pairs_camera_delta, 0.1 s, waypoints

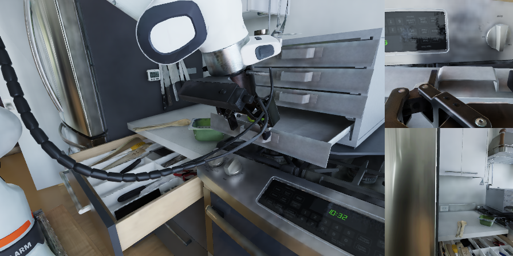R 137 12 470, 37 77 51, -61 -22 76, 88. Camera 339, -7 -94 -33

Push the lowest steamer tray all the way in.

position x=+35 y=-12 z=+24 rotation rx=-0.1 ry=+1.0 rz=+1.0 grip=-1
